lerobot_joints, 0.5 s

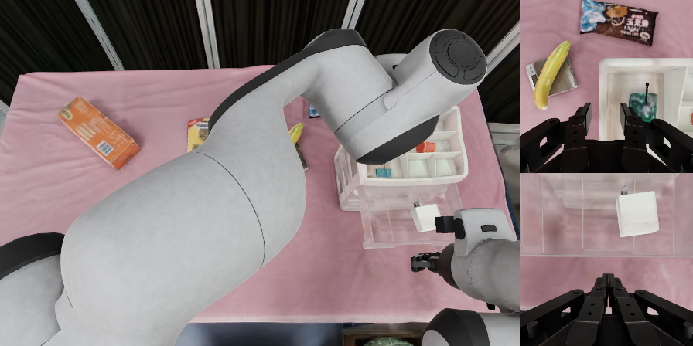R joints 6 -41 -35 -172 -30 145 -48, 319 -355 188, 21 1 -98, 3 -100 0, 2. L joints -30 34 -18 -83 22 122 -102, 557 -248 236, 21 1 -98, 3 -100 0, 34. Camera 234 -35 849, 37 0 -93, 0 -100 0
{"right_j1.pos": 5.9, "right_j2.pos": -40.8, "right_j3.pos": -35.5, "right_j4.pos": -172.4, "right_j5.pos": -30.3, "right_j6.pos": 145.1, "right_j7.pos": -47.9, "right_grip.pos": 2, "left_j1.pos": -30.5, "left_j2.pos": 33.8, "left_j3.pos": -17.6, "left_j4.pos": -82.7, "left_j5.pos": 21.8, "left_j6.pos": 122.2, "left_j7.pos": -102.0, "left_grip.pos": 40}

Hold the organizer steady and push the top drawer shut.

{"right_j1.pos": 5.9, "right_j2.pos": -40.6, "right_j3.pos": -35.5, "right_j4.pos": -172.3, "right_j5.pos": -30.3, "right_j6.pos": 145.1, "right_j7.pos": -47.8, "right_grip.pos": 0, "left_j1.pos": -30.4, "left_j2.pos": 33.9, "left_j3.pos": -17.7, "left_j4.pos": -82.2, "left_j5.pos": 21.8, "left_j6.pos": 120.9, "left_j7.pos": -101.9, "left_grip.pos": 40}
